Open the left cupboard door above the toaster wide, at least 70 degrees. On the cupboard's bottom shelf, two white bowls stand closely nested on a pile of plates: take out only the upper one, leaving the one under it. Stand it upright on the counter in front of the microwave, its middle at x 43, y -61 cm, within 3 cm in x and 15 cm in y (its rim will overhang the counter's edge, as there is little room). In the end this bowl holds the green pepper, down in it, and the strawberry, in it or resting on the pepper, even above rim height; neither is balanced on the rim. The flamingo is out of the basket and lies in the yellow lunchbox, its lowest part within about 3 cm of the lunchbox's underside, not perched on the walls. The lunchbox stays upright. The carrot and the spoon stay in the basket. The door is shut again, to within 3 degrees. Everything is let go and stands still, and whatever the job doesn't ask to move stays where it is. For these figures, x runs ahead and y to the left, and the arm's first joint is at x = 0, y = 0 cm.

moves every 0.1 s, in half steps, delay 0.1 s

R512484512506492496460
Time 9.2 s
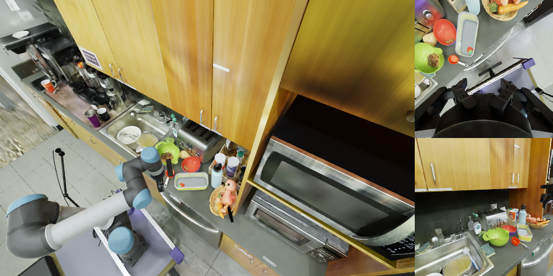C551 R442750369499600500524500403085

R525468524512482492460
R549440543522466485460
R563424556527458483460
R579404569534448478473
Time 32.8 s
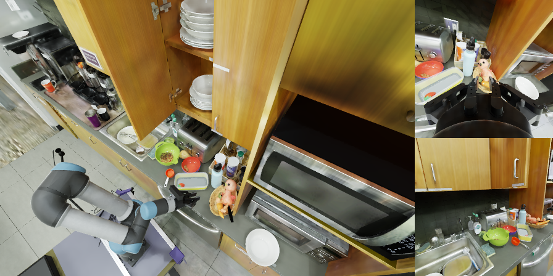C551 R491760356573552545564474427027

R377438577510508507500
R377436577510508507500
R377436577508508506500
R378434576510508507500
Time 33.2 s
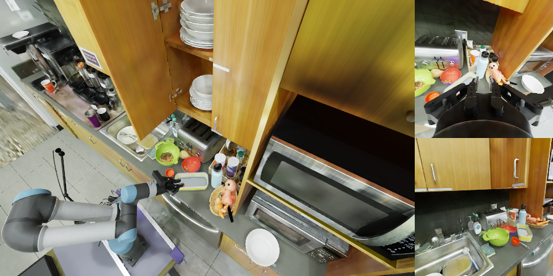C551 R466747373573552544560482422027

R378436576510508507500
R378436576509510508500
R377436577508508508500
R378436576508508506500
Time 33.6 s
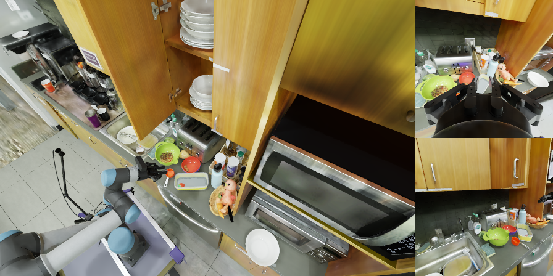C551 R443735387573552543556490418027

R380436576508508506500
R380436576508508506500
R380436576508508506500
R383436580508506501500
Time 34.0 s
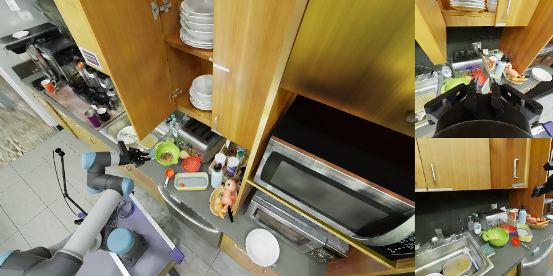C551 R421723401573553543552497415027

R388436582508506497500
R414444578507502494500
R437452571506500492500
R488466562502500494500
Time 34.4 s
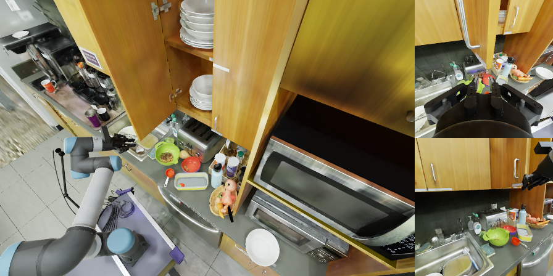C551 R403713414575550543550500413027

R522472560
R556484531501498498500
R562490507501496498500
R582496466502490496500
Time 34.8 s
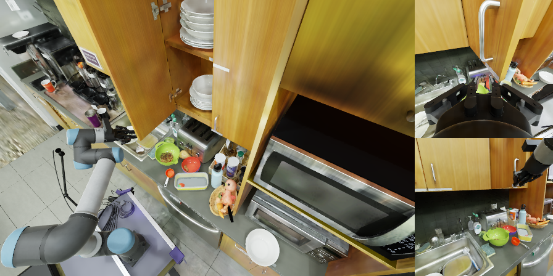C551 R406707425576547545550500414027

R596498446502486494500
R623498433506482492500
R635498439506480492500
R650498452506480492500
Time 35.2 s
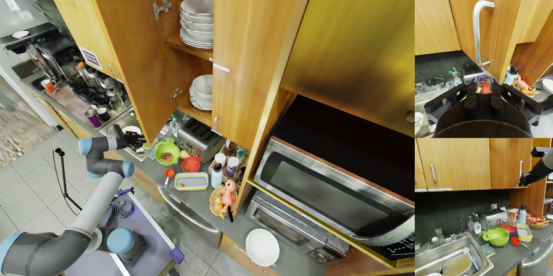C551 R425707416573543553558500419027

R649500462506480492500
R653500484506482492500
R655500495506480492500
R652500516505480493500
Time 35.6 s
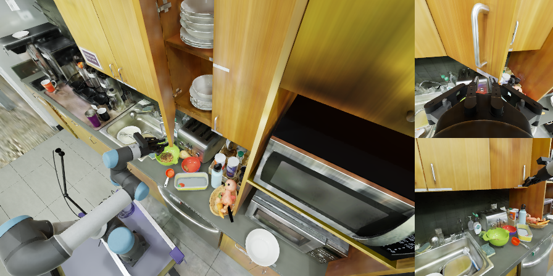C551 R452707411568537564568500427027

R651502528507480494500
R637504546507482494500
R627502553507484494500
R602500555504486495500
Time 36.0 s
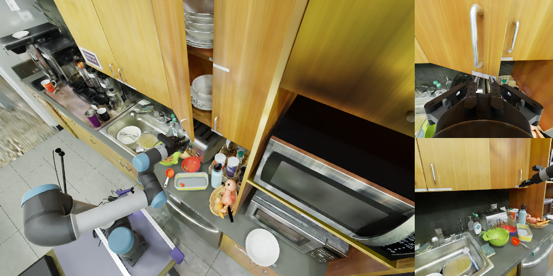C551 R479707417560532573577500436027

R590500554504486495500
R566500548504488495500
R556500546503490497500
R541498537503494499500
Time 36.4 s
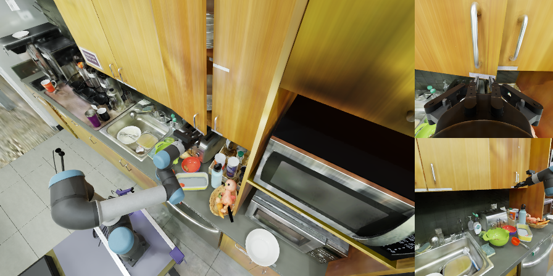C551 R494708427555528579582500443027

R536498533503494499500
R526498526
R522498525503496497500
R513498514
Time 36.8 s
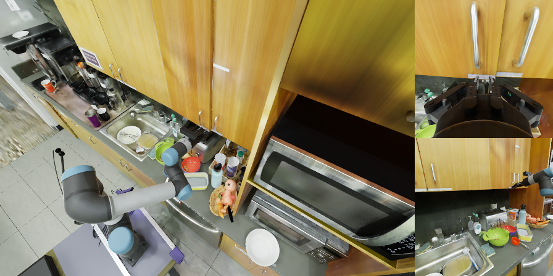C551 R500708433552527581584501446027

R507498505
hold
hold
hold
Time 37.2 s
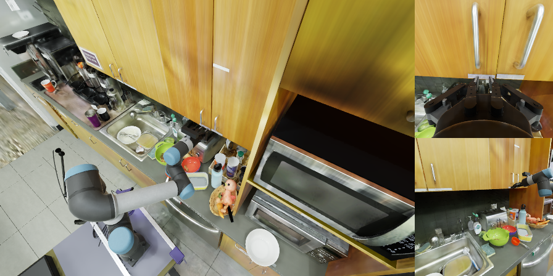C551 R502708435552526582584500446027

R486504483494500504540
R470512468488502508540
R442528447478508515540
R424542439473512517540
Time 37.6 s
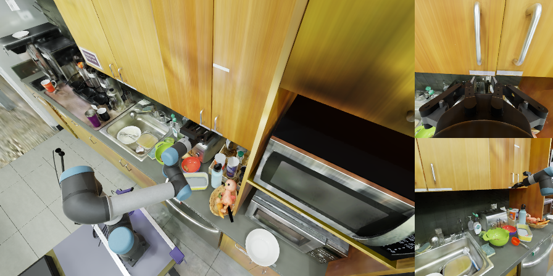C551 R498709431552531580584500446046

R406560455470520520533
R401572481472524519521
R400586524475532517510
R405592548477534514500
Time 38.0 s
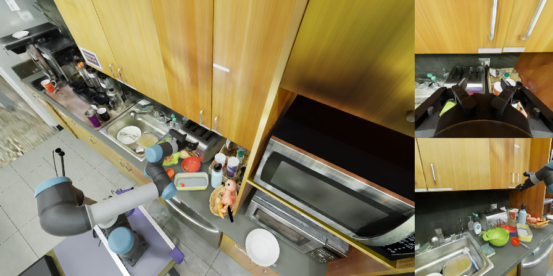C551 R482720425556550566576499435084

R407596569477536514500
R409594569479536513500
R408594571479538513500
R410594572480538511500
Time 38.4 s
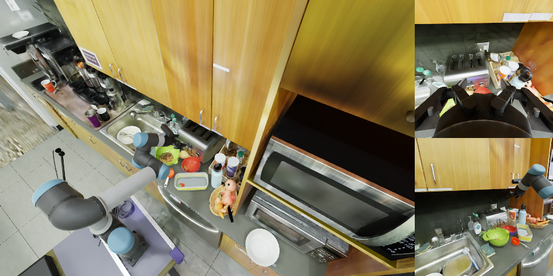C551 R467734435563562547562496422085

R410592572480538511500
R410592572480536511500
R410592572479536513500
R409594574479536513500
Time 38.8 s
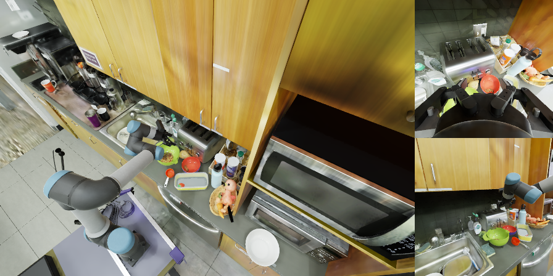C551 R449753450567572519539488409085

R415592576480536511500
R418592578480536511500
R431592583481534509500
R437592586481532509500
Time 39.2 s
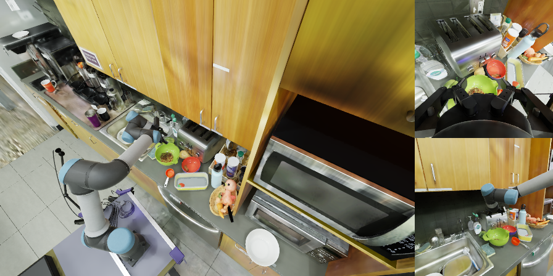C551 R434770464563577495519478404085

R451590592483528508500
R459588594485526509500
R475578587488522508500
R482568577489518506500
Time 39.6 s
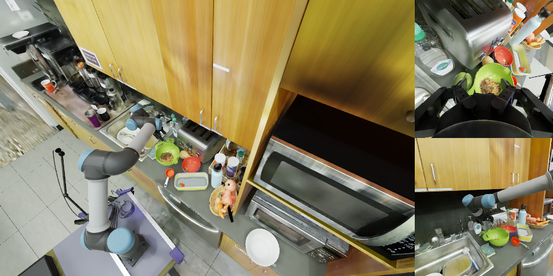C551 R425785482556579477503470405085

R490548552492510503500
R495534537495506502500
R502536536495506502500
R505546548495506502500
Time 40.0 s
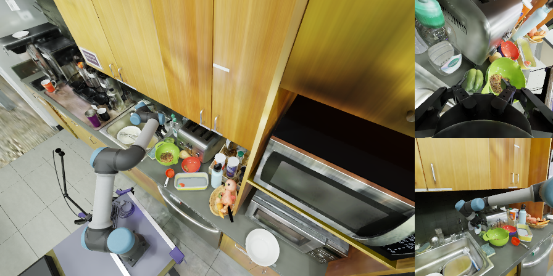C551 R424793492553579470497466406085

R512552547496504500500
R518550538
R514532519
R507516505
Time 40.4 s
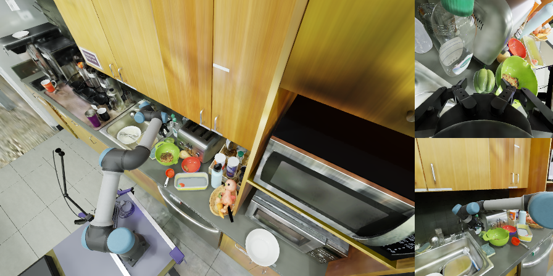C551 R426801500552579468495465406085

R502504496
hold
hold
R502500496
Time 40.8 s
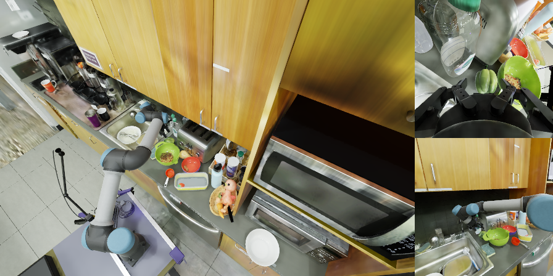C551 R426802501552579467495465407085

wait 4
R504508495492496503500
R509518493486490507500
R517530490478482510500
R521534487476478511500
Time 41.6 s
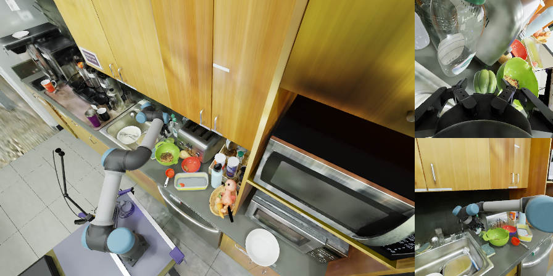C551 R427804500551578464500459409085

R517536486480482506500
R511534485488490503500
R505532485
R503522488
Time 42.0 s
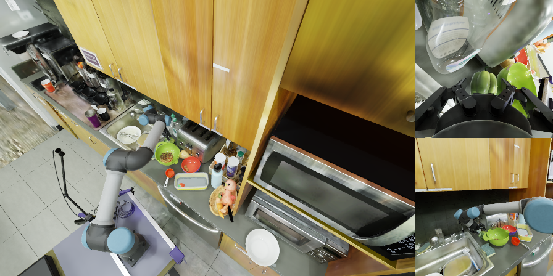C551 R430811497551576460510449415085

R501514492
R502510494
R502508494
R503506497
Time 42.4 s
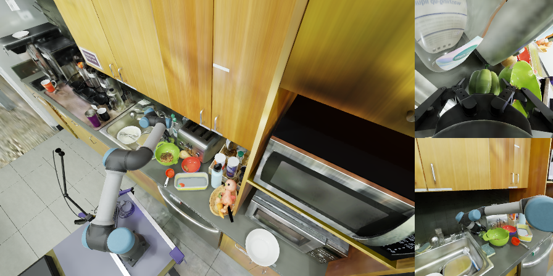C551 R430815494551576460510448415085

hold
R501494503
R501492503
R501492503
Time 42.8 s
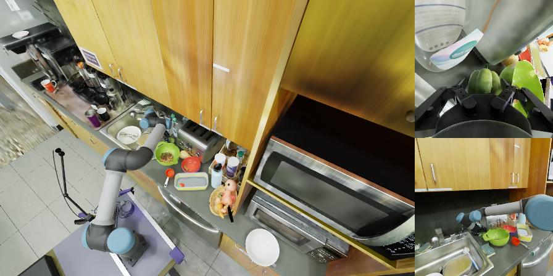C551 R431816493551576460510448415085

R500492504
R500492504
R500494504
R501496503
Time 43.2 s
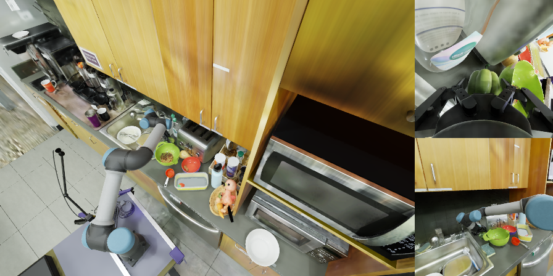C551 R431816494551576460510448415085

hold
hold
hold
hold
R500500500500500500460
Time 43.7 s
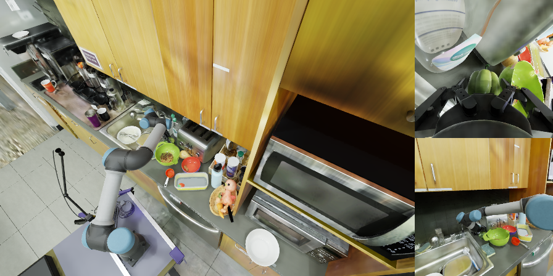C551 R431815494551576461510449415085

R500500500500500500460
R500500500500500500460
R499500502500500500460
R499500502500500500460
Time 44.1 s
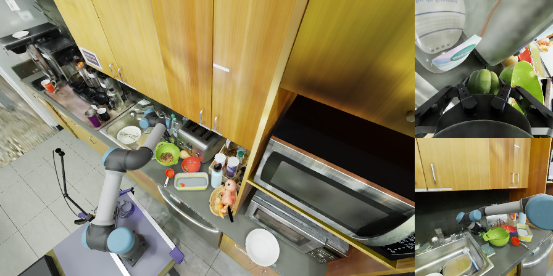C551 R431815494552576461510449415070

R498500499500500500460
R498494506499500502460
R496484514
R493464527508502501490
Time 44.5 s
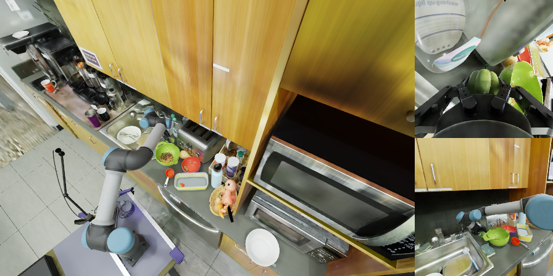C551 R431814495551576461511449414070

R490458528514504502490
R488458528517504501490
R490460524514502502490
R494474515511502500490
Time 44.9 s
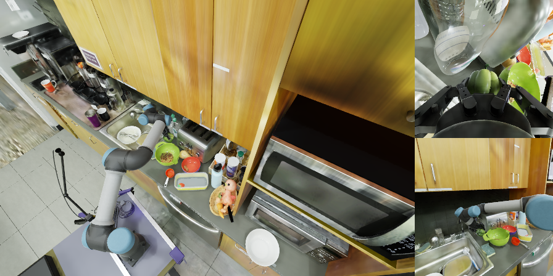C551 R429807499550580466509456411070

R496486509
R498494504
R498494504
R497498501
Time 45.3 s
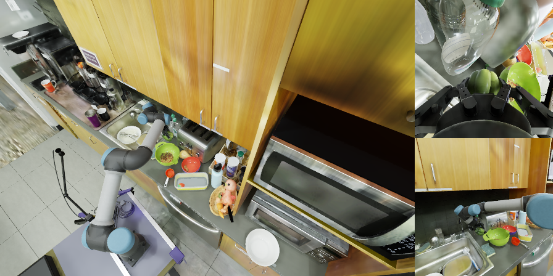C551 R429805501550581468509459409070

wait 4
R497476497504500500490
R496454494510500498490
R492426479518502495490
R490414467520502494490
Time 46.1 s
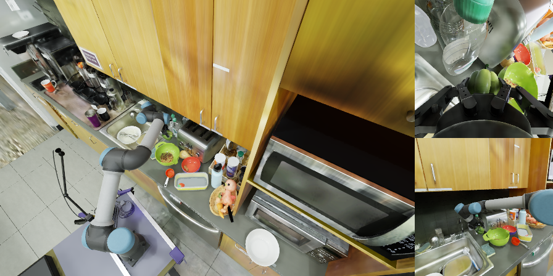C551 R428800500550582472508463408070

R487426435516502494490
R485448413511502496490
R484470380
R485474363503504499490
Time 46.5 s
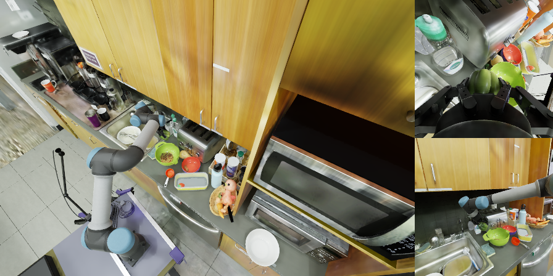C551 R426788488552582478506471404070

R493482351
R502482350503504499490
R516486352
R527488353503504499490
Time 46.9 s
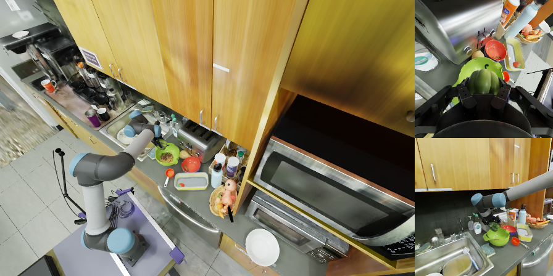C551 R424784461552582478504472404070

R539494355
R545496356502504501490
R554498360502504501490
R560500361
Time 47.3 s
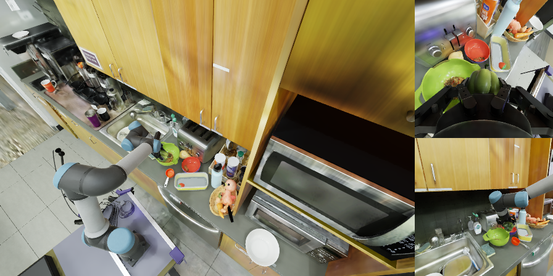C551 R430783438552583478502473404070

R568502364501504498490
R571500365
R580500371503504499490
R584502373
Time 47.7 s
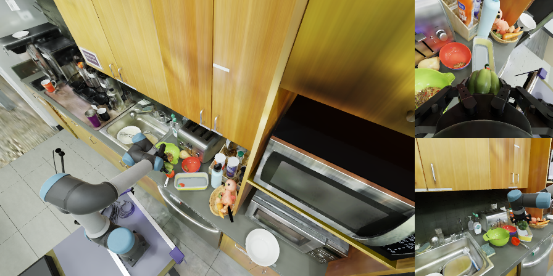C551 R443783410551583478500474403070

R590502378503504499490
R594502379500504500490
R599502386500506500490
R603504388
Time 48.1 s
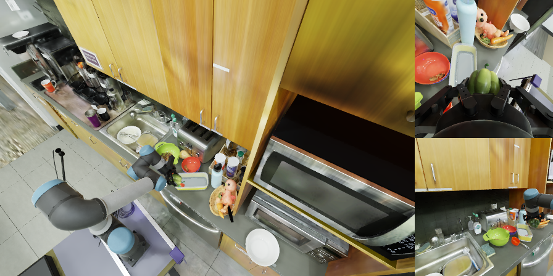C551 R460782388551583478497476403070

R607504394503504499490
R610504397
R613502401502504501490
R615502401
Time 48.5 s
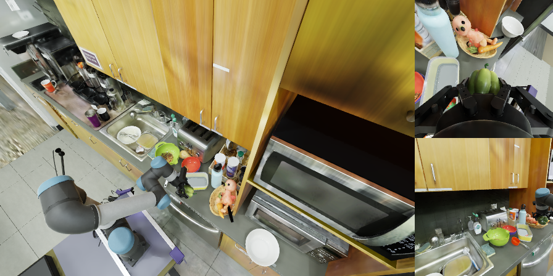C551 R480782369551583478495477403070

R615504401500504500490
R613506401
R613508401500504500490
R615506401
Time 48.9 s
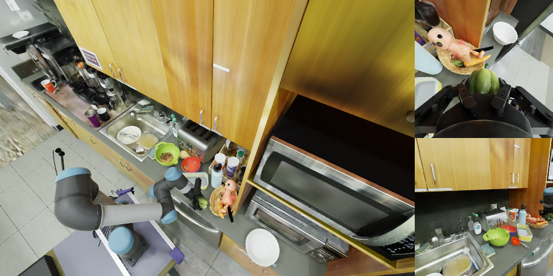C551 R498782353551583477493478403070

R618508405502504501490
R620508408
R623512412502504501490
R626512415
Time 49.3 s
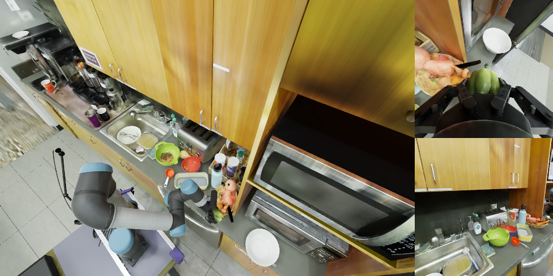C551 R522783334550583477491479403070

R630516421500504500490
R630516426500504500490
R632520431499506502490
R634522432
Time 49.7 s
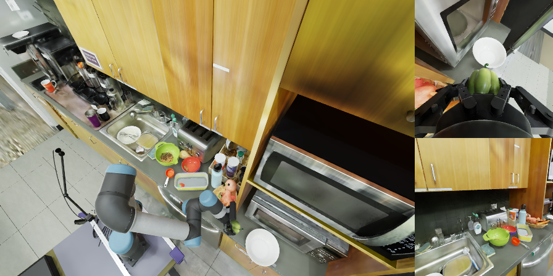C551 R546784320550583476488479403070

R638528438499504502490
R637528440
R625530447499504502490
R613528451
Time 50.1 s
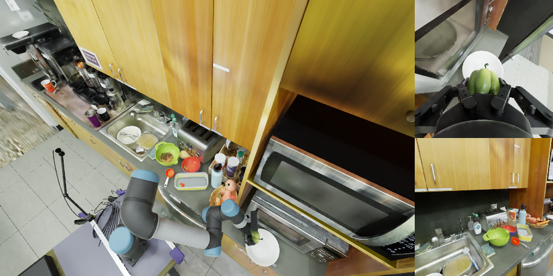C551 R571787309550583475486479403070

R583526464498504504490
R562520472
R528516486
R509514493
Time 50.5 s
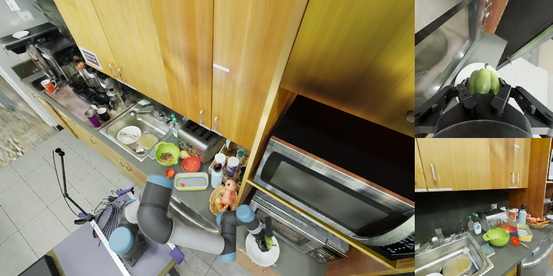C551 R586790303549583473484478404070

R496512498
R498510499
R499510497
R499510497
R498508499
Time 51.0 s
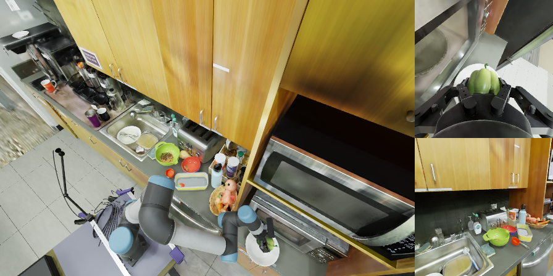C551 R587790303549583473484478404070

R498506499
R498504499
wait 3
R497524501
R497544501
R495570502
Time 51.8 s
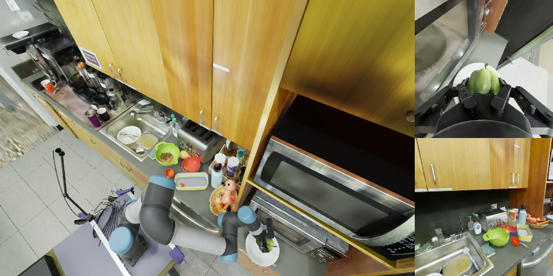C551 R587792302548583473484478404070

R497580503
R497576501
R501564503
R502544501
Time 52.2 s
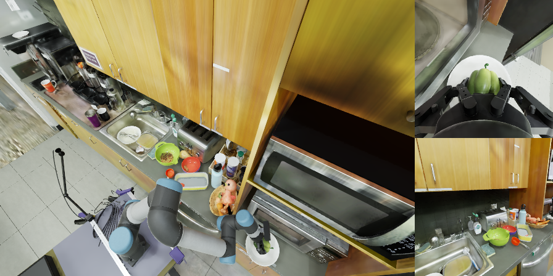C551 R586807303548584473485478404070

R502536501
R500516500
R500506500
hold
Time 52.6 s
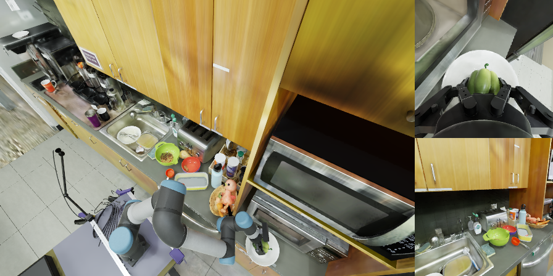C551 R586813303548584473485478404070

R502496501
R502496501
hold
hold
R502498501500500500515
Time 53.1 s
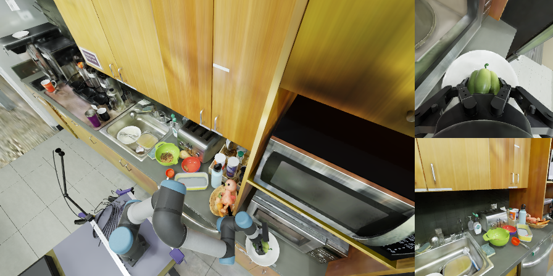C551 R586813303548583473484478404070

R502498501500500500515
R498476506500500500515
R495456511500500500510
R485422520500498500500
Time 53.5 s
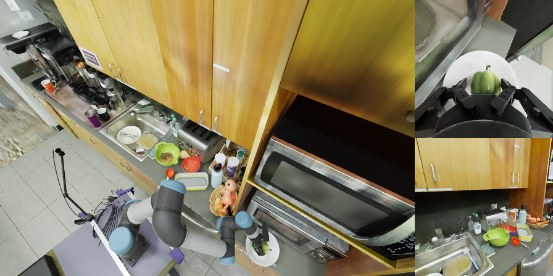C551 R586811303548583473484478404085

R476404525499496502500
R447406527499484508500
R421422527499474513500
R387444525500462520500
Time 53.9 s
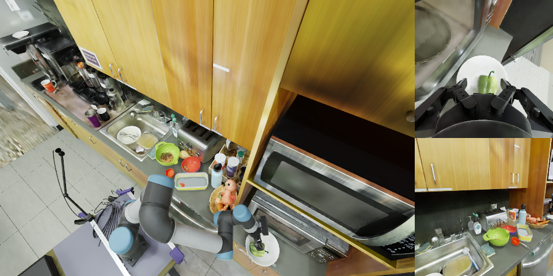C551 R579796307547585475491477403085

R370454524499456523500
R356466529499450528500
R357470538497448527500
R359476550499448528500
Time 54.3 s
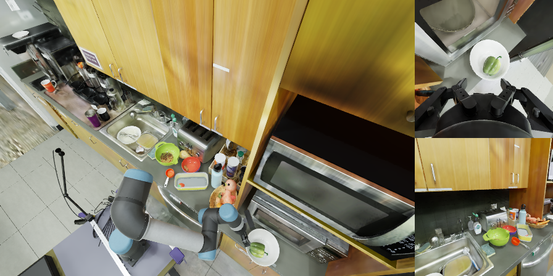C551 R556788313539591487522477405085

R362480558500448526500
R367486571499448528500
R370490579498448525500
R379496589497450527500
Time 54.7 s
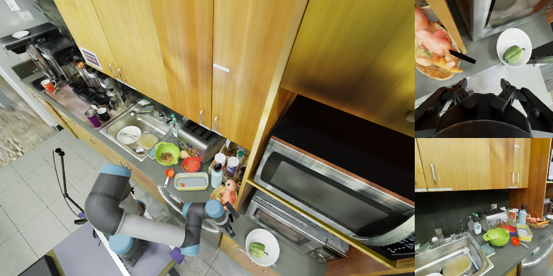C551 R534785322528596497551482416085

R382500595500450526500
R388504602499450528500
R389506605500450526500
R390508607498450525500
